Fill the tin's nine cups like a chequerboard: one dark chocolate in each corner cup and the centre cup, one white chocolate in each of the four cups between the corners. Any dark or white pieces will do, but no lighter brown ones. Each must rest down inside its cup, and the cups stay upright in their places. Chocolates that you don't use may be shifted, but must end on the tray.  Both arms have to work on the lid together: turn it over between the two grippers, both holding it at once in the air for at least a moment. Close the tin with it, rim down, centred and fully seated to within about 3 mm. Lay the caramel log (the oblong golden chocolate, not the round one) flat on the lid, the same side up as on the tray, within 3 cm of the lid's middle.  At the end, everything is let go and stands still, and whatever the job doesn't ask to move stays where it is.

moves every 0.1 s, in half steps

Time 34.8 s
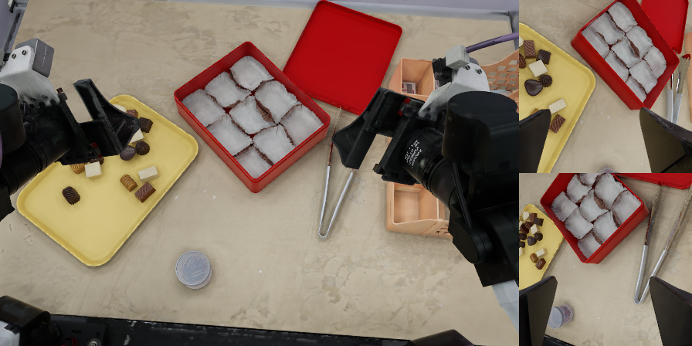C567 R541640319471554579589547501087 L447647335535551579590457489087

L484522502491496507460
L468542505481492512460
L452566506472488519470
L440576508466484525500
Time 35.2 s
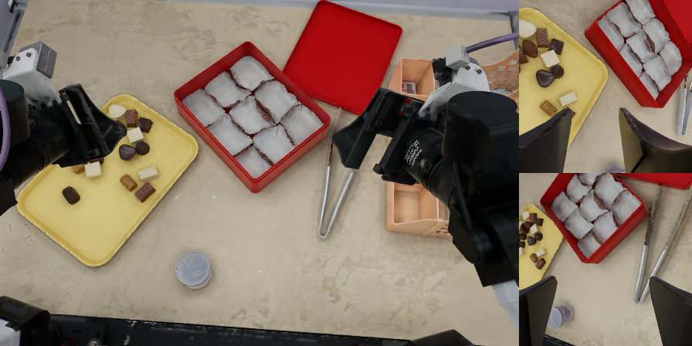C567 R541640319471554579589547501087 L443654335528561574592461497047

L452554505476490520500
L452548505476490522500
L447544509478490522500
L455534510482490520500
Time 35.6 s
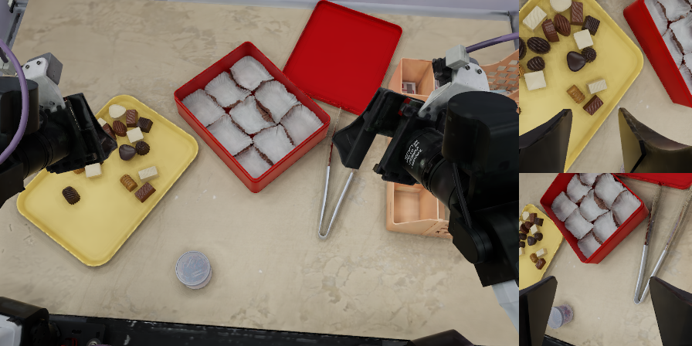C567 R541640319471554579589547501087 L436666335517574565595471508046

L451538513480490522500
L449536515480490522500
L455526516484490520500
L451538517480490520500
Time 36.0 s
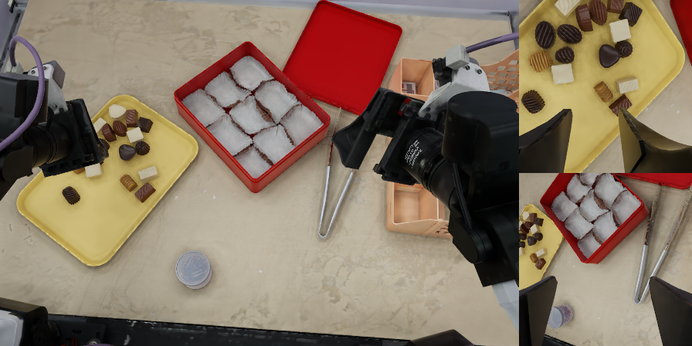C567 R541640319471554579589547501087 L429675335507584554597481517046

L453542514480490522500
L456538518482490520500
L465540515483494516500
L477530516489498511500
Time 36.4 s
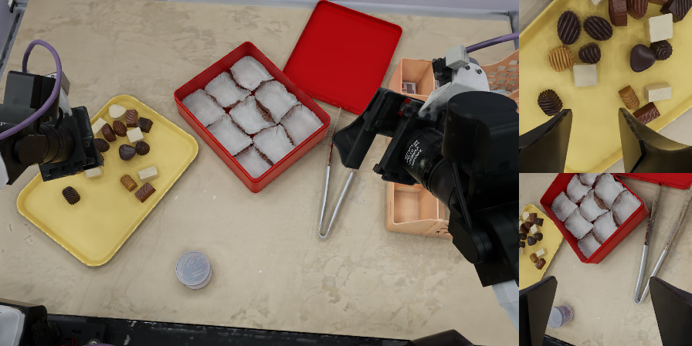C567 R541640319471554579589547501087 L425684335498590544597491522046

L486524517493500509500
L490518521495500507500
L492512523
L494502525
